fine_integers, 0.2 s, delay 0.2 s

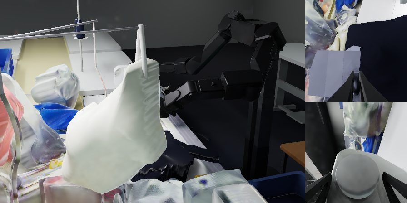R 537 -559 185, 96 28 -4, -4 0 -100, 88. L 622 295 210, 61 -49 -62, -78 -25 -57, 9. Camera 1052 1840 859, -25 -91 -34, -96 27 0
53738,-55948,18452,-13546,10344,-9736,8784,62159,29456,21027,-20313,18899,-13414,897

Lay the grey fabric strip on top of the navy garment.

47963,-57276,18909,-13485,10411,-9990,8838,61735,33328,17661,-20739,18673,-12894,0
